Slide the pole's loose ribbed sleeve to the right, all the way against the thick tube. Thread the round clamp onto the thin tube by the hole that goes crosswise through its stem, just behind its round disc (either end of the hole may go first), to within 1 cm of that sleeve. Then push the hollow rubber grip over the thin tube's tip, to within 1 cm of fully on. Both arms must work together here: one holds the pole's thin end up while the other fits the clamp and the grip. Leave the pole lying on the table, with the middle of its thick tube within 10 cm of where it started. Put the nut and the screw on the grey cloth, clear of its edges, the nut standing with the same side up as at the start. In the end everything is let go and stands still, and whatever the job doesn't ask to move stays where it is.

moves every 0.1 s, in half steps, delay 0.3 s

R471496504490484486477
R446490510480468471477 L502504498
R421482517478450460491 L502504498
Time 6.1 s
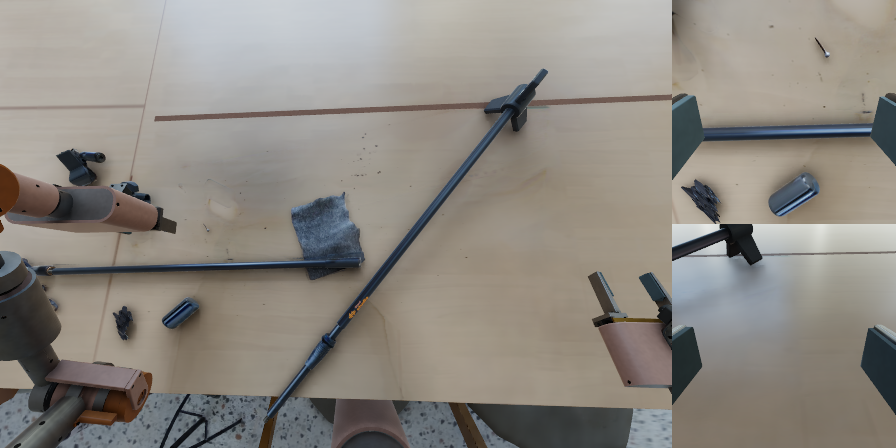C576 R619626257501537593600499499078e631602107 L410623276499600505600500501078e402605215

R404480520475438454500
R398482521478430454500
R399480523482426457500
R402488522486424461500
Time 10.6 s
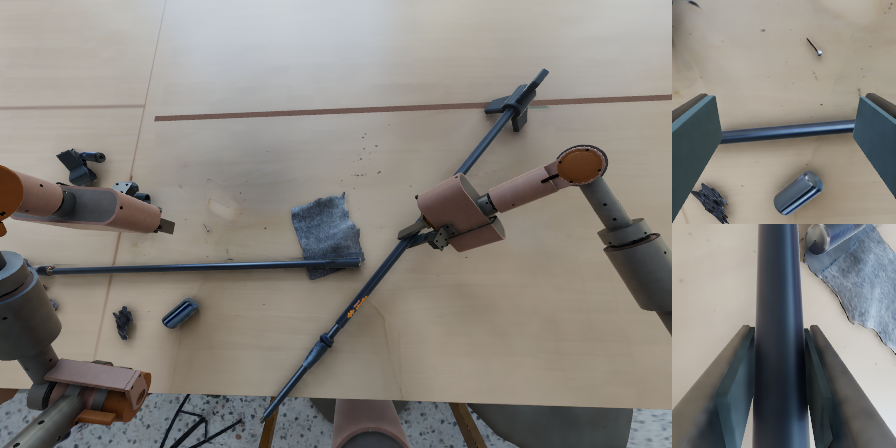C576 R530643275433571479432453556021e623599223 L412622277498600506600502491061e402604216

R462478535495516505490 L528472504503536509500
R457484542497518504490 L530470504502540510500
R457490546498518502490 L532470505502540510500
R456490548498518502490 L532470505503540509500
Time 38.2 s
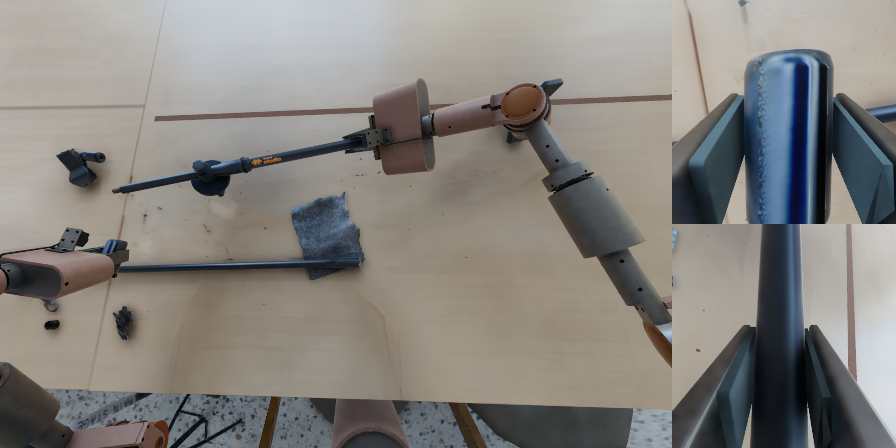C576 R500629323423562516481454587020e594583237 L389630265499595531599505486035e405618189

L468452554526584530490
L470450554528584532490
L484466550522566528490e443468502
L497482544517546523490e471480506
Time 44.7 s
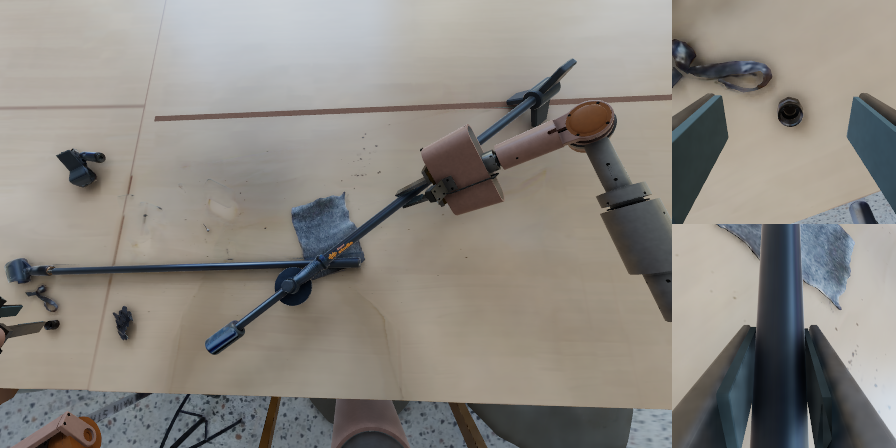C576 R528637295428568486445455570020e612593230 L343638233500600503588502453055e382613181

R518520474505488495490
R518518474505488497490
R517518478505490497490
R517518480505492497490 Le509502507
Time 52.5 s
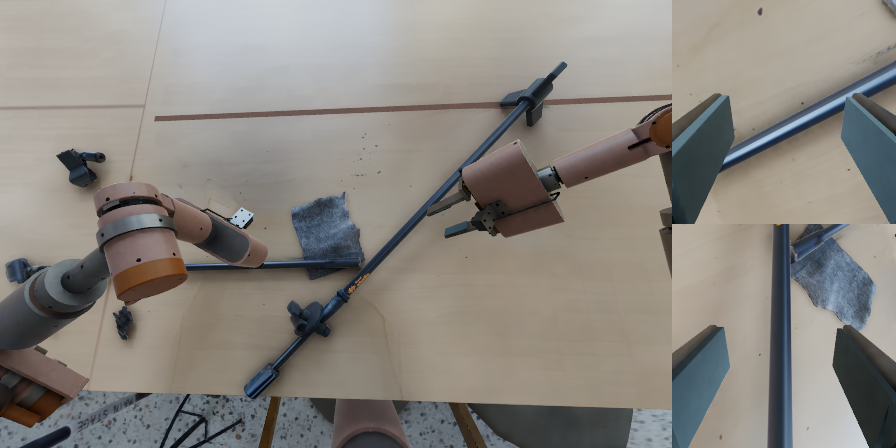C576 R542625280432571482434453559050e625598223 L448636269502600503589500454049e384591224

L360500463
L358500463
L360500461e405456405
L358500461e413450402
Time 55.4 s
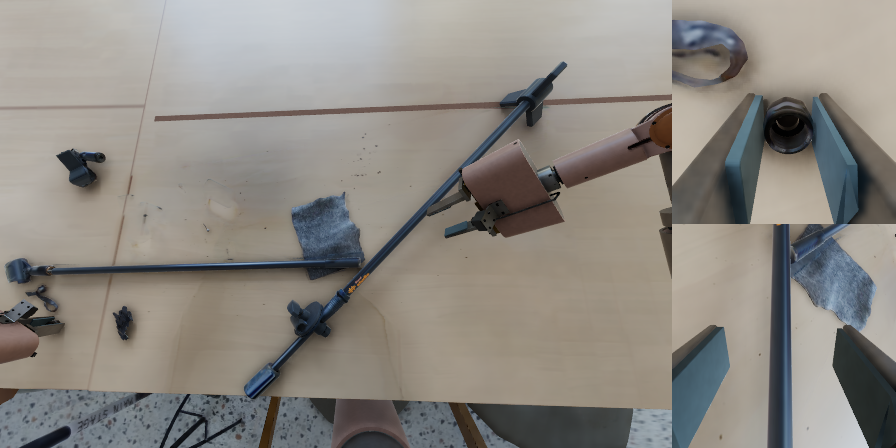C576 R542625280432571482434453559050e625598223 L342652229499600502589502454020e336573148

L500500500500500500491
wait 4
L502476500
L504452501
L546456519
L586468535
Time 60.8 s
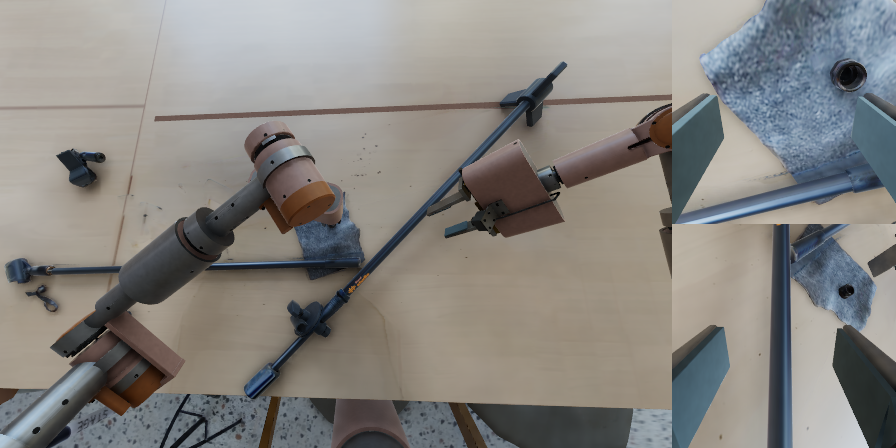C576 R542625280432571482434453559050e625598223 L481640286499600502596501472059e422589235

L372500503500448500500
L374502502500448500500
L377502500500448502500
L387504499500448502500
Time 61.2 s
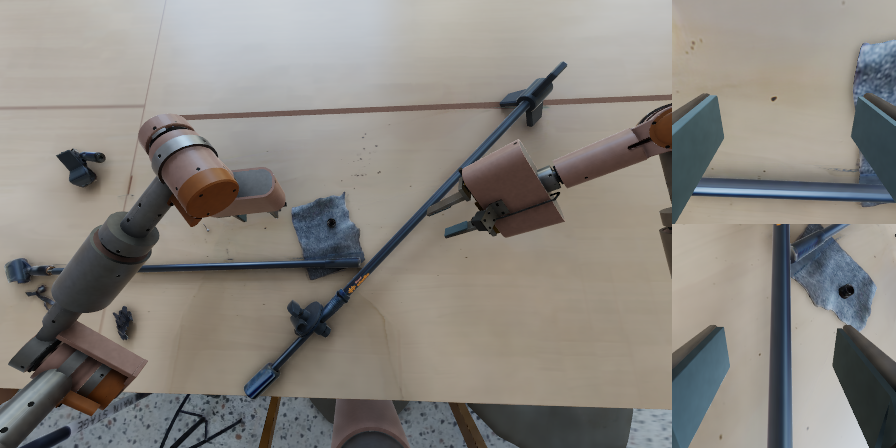C576 R542625280432571482434453559050e625598223 L453638287499600501599501515059e404594229

L395504501500448500500
L415504501500458500500
L435502500500468500500e491512480
L468502499500482500500e502510488
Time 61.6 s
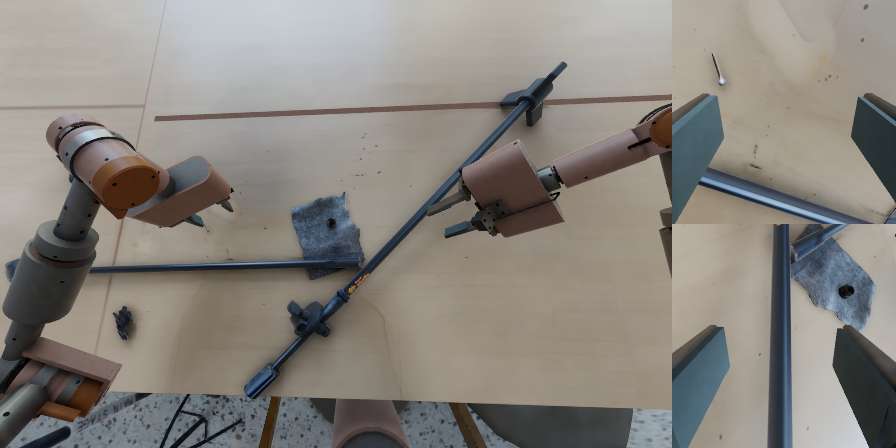C576 R542625280432571482434453559050e625598223 L430638287499600500586501551059e393597223

L490502499500494500500
hold
hold
hold
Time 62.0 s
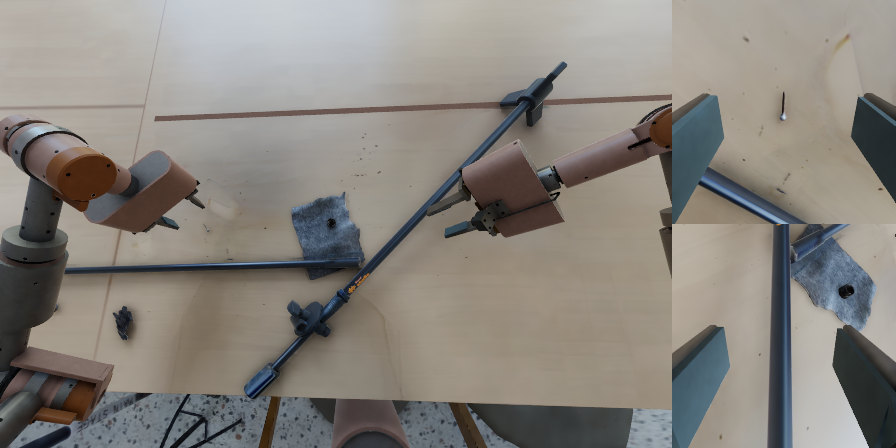C576 R542625280432571482434453559050e625598223 L417638287498600500574502567059e390599219

L507518493500502500462
L513538484500504500462
L518556474500504500481
L518564472
L511552481
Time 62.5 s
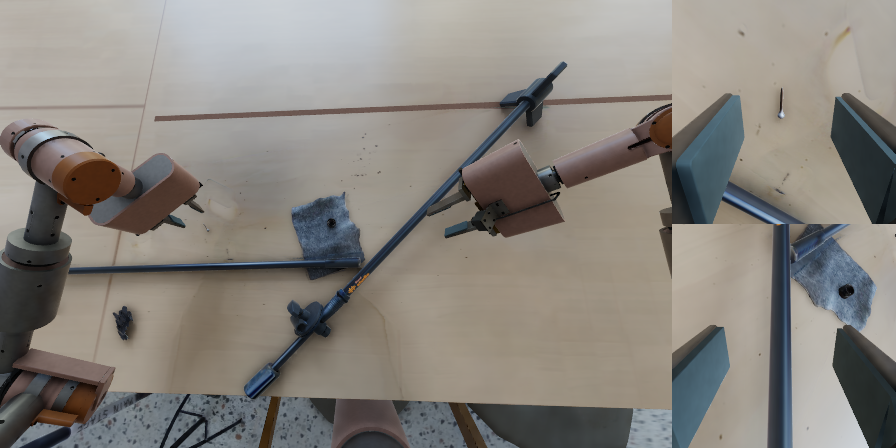C576 R542625280432571482434453559050e625598223 L418639287498600500574501567040e390599218

L503536492
L500522498
L500514498
L500506500500502500478
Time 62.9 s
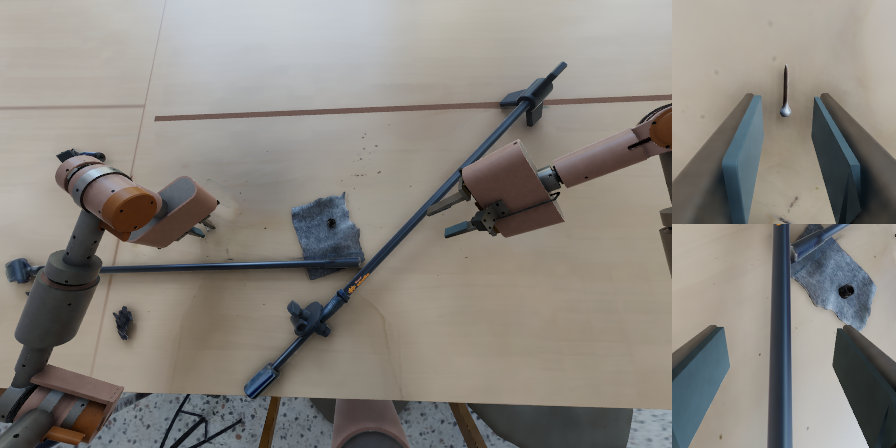C576 R542625280432571482434453559050e625598223 L422651282498600500576501565022e391604212

L500502500500502500478
hold
hold
hold
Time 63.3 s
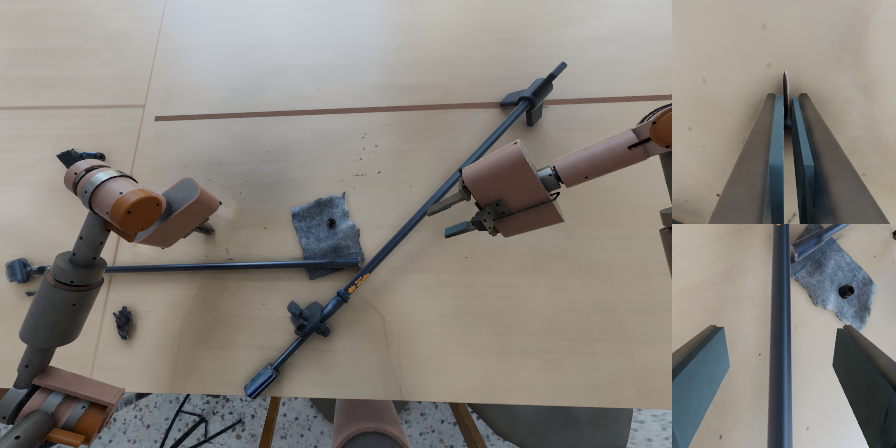C576 R542625280432571482434453559050e625598223 L422653283498600501576501565003e391605211

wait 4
L500476500
L502452500
L544444503500514500497
L585446502500530500497
L615460501500538498497
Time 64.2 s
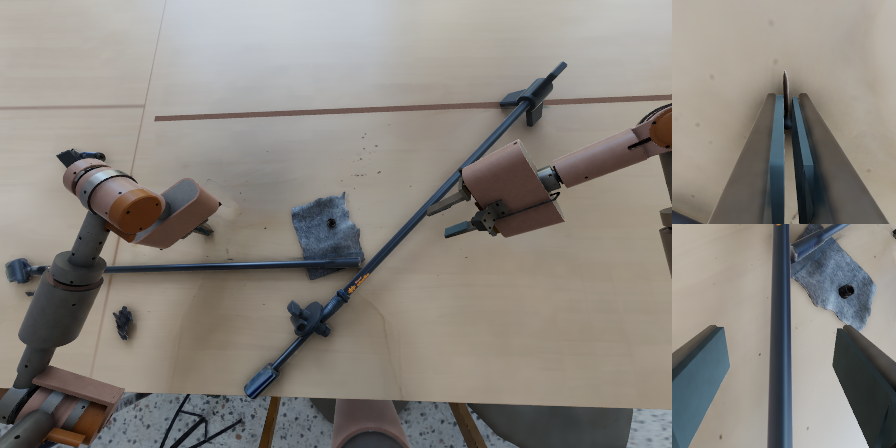C576 R542625280432571482434453559050e625598223 L421651282497600500576502565003e391604212

L623474502500540498497
L629488501500542500497
L629496501500542500497
L629502501500542500497
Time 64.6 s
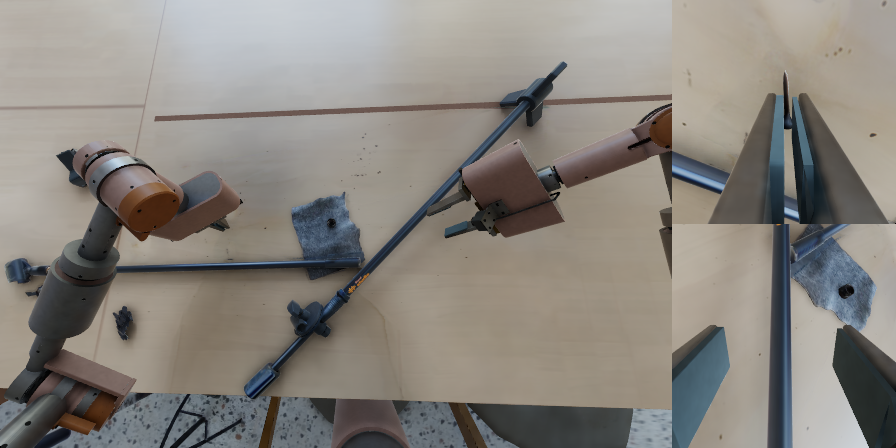C576 R542625280432571482434453559050e625598223 L438642282498600501588501548003e399601219

L629506501500540500497
L619518502500538500497
L607528500500534498497
L561542499500518500497
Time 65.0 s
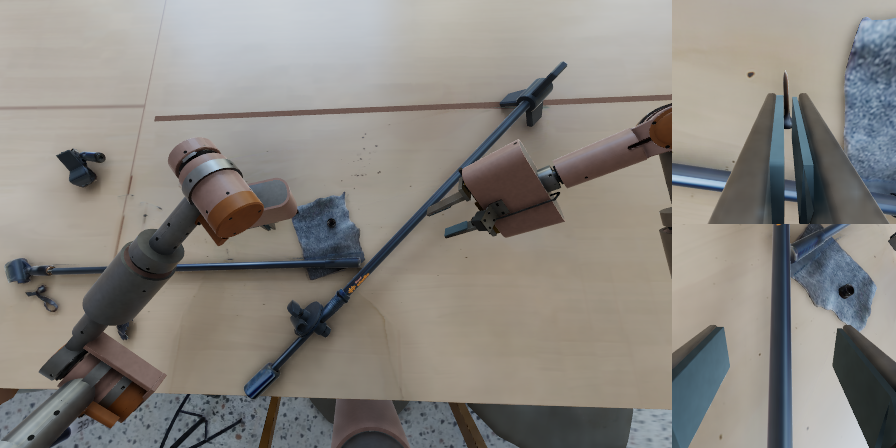C576 R542625280432571482434453559050e625598223 L464642282498600501598502519003e412598226

L522550499
L504540499e488498502
L498524498e483494508
L496510501500500500515
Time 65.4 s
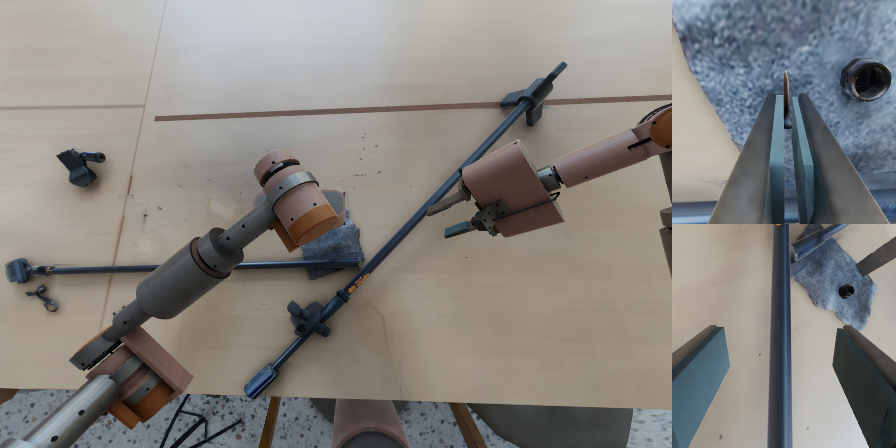C576 R542625280432571482434453559050e625598223 L482648282500600501600500500003e423595229

L498502502500500500515
L500500500500500500506
hold
hold
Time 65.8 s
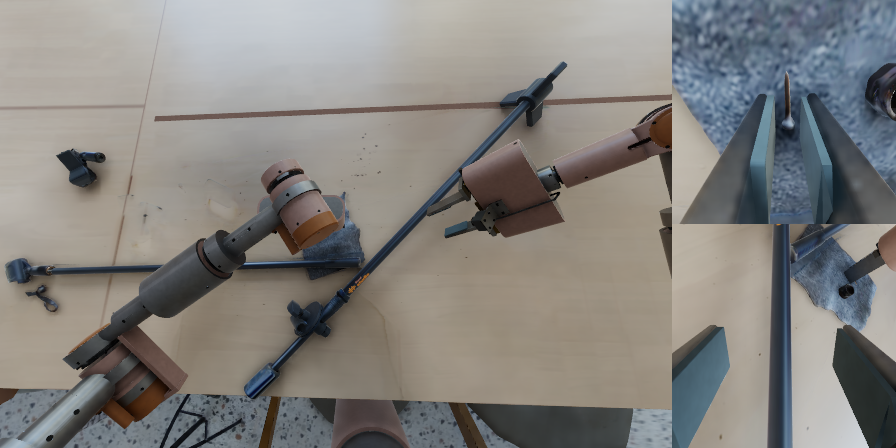C576 R542625280432571482434453559050e625598223 L481653282499600501600501500014e421595230

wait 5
L500480500
L500462500
L502434502500500500540
L502414502500500500540
L499420504502500500523
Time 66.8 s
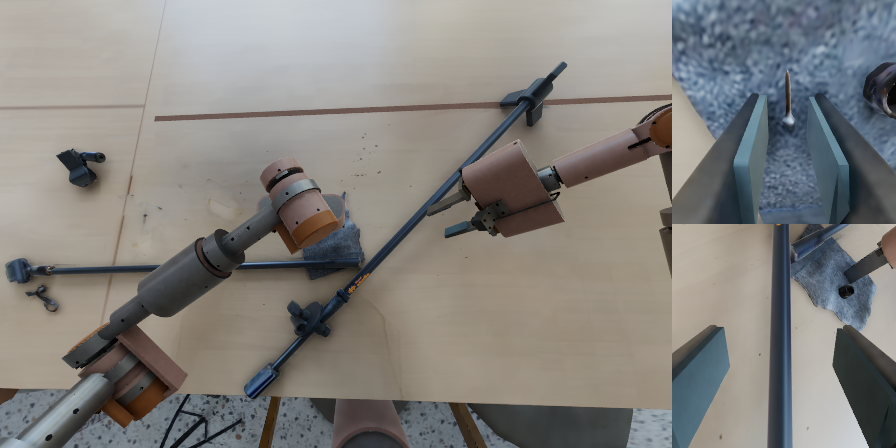C576 R542625280432571482434453559050e625598223 L481651282499600501600501500017e421594230

L502436502
L502466500e491480517
L502488500e490488511
hold
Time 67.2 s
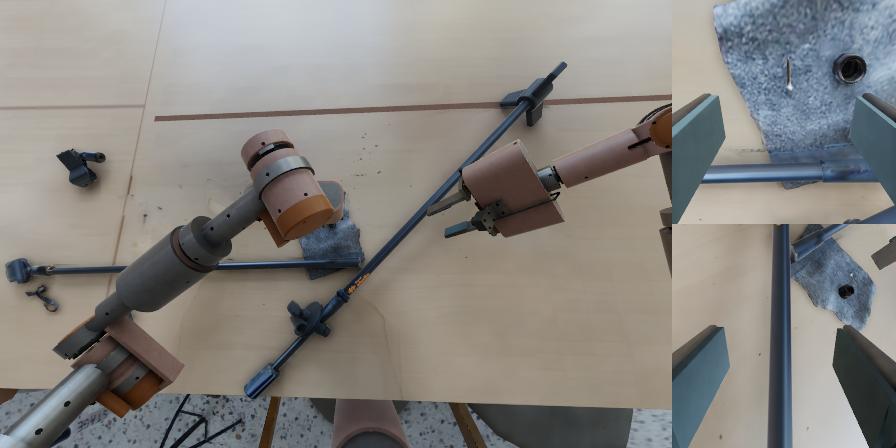C576 R542625280432571482434453559050e625598223 L481636282498600501600502500058e422590234

hold
hold
hold
hold
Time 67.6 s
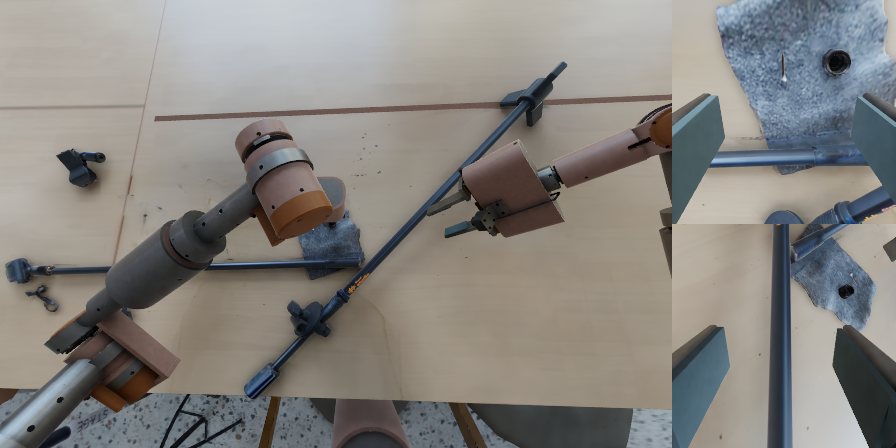C576 R542625280432571482434453559050e625598223 L482633282499600501600501500059e421588236

hold
hold
hold
hold
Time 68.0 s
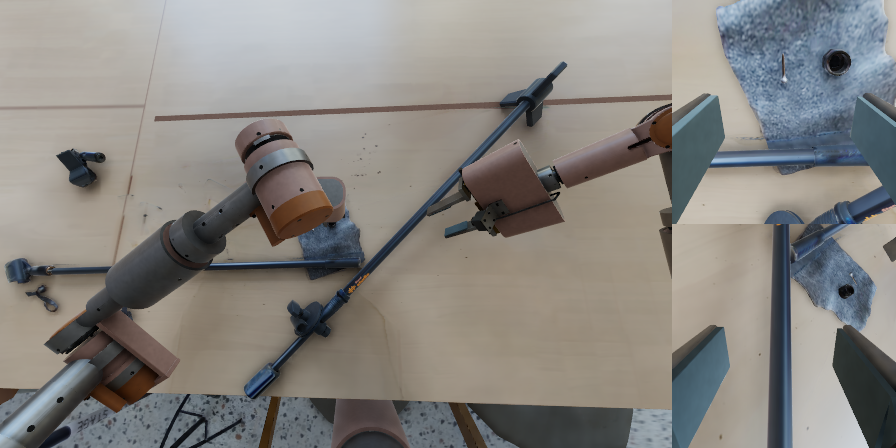C576 R542625280432571482434453559050e625598223 L482633282499600501600501500059e421588236

hold
hold
hold
hold
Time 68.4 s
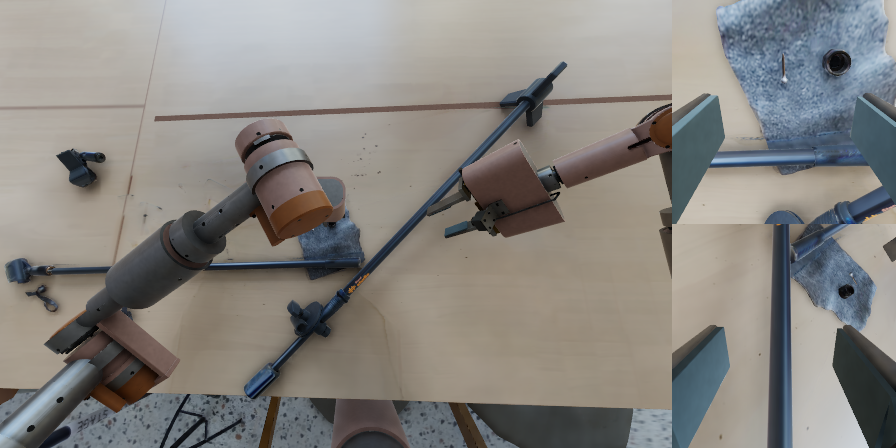C576 R542625280432571482434453559050e625598223 L482633282499600501600501500059e421588236

done
